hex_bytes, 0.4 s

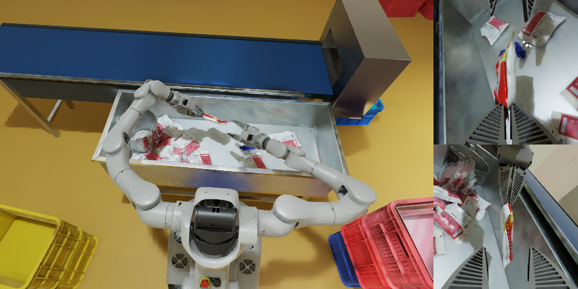R 97 1024 744, -62 41 67, 35 -63 70, 65. L -70 1038 842, 63 77 14, -38 47 -80, 7. Camera 1285, 1 85 53, 100 -1 0

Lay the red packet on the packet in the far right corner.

7407DF9837E191F811747800800800800800800FFF
